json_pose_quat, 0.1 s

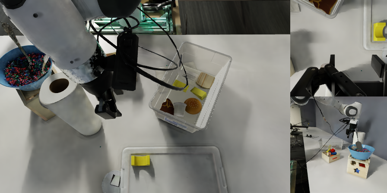R 687 26 202, 2 23 -97, 100 0 2, 65. Camera 918 110 670, -48 -2 -88, -1 100 -1
{"arm": {"position": [0.687, 0.026, 0.202], "rotation": [0.074, -0.701, -0.704, -0.089], "gripper": 0.065}}

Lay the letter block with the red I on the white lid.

{"arm": {"position": [0.635, 0.014, 0.203], "rotation": [0.088, -0.699, -0.705, -0.075], "gripper": 0.066}}
